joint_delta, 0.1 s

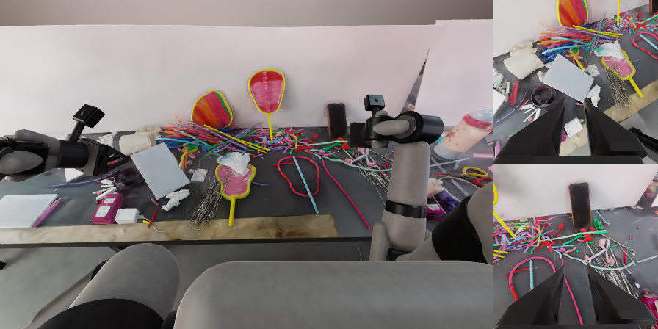R joints -1 10 18 -137 33 89 19, 550 -288 165, 74 -11 -66, -14 -99 1, 35. L joints 41 67 81 -133 59 64 -47, 420 395 201, 65 -31 -70, -42 -91 1, 30. Torso joints 532. Base. Camera 66 61 535, 70 0 -71, 0 -100 0

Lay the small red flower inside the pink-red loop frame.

R500500500500500500500501 L500500500500500500500501 B510503500
